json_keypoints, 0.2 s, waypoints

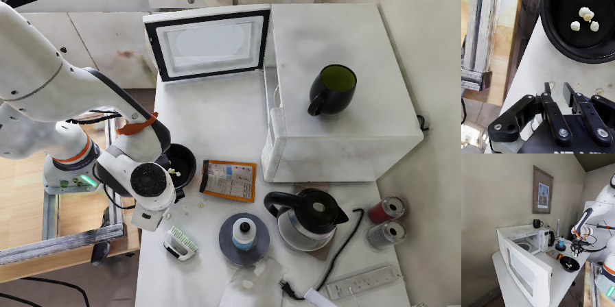R 222 -202 80, -9 17 -98, 98 20 -5, 27. Camera 357 -515 960, 11 45 -89, 97 -24 0
{"arm": {"points": [232.2, -222.7, 198.1, 198.7, -206.7, 81.6, 244.5, -197.3, 79.1]}}

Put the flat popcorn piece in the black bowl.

{"arm": {"points": [232.3, -237.8, 188.8, 201.9, -219.2, 71.8, 248.3, -209.8, 70.8]}}
